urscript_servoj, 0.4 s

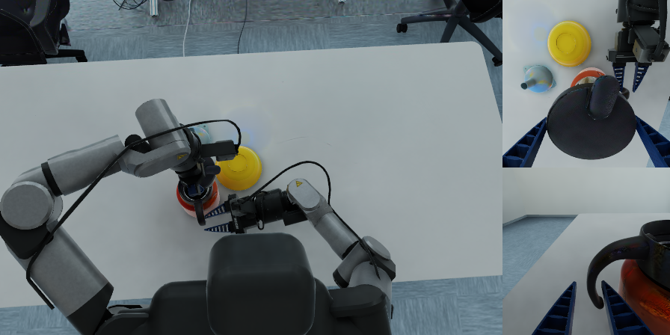R joints -32 -24 42 -63 60 -64 -19, 279 97 100, -19 96 -20, 98 19 0, 29. L joints -106 64 -83 -105 -72 -74 -75, 376 105 300, 7 -14 -99, -98 -19 -5, 97. Camera 36 -15 1363, 31 -1 -95, -4 -100 0
servoj([-0.5566, -0.4130, 0.7279, -1.1061, 1.0396, -1.1189, -0.3237]) # right
rq_move(181) # right
servoj([-1.8532, 1.1108, -1.4454, -1.8250, -1.2635, -1.2849, -1.3012]) # left
rq_move(11) # left

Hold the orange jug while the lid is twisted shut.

servoj([-0.5630, -0.3921, 0.7347, -1.0961, 1.0476, -1.1035, -0.3250]) # right
rq_move(184) # right
servoj([-1.8898, 1.0997, -1.4953, -1.8064, -1.2372, -1.2855, -1.2837]) # left
rq_move(77) # left
